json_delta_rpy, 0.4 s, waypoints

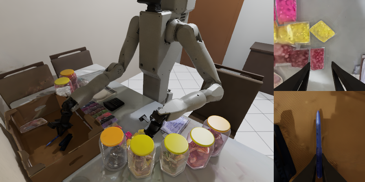R 846 -165 23, 54 0 -84, 18 -98 12, 10. L 464 293 44, -2 -26 -96, -100 2 2, 47. Camera 1000 658 828, -62 -55 -57, -67 75 0

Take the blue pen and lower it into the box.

{"right": {"position": {"x": -0.1, "y": -1.4, "z": 1.7}, "grip": 0.35}, "left": {"position": {"x": 2.1, "y": -1.8, "z": -7.4}, "rotation": {"roll": 0.0, "pitch": 0.0, "yaw": 0.4}, "grip": 0.53}}
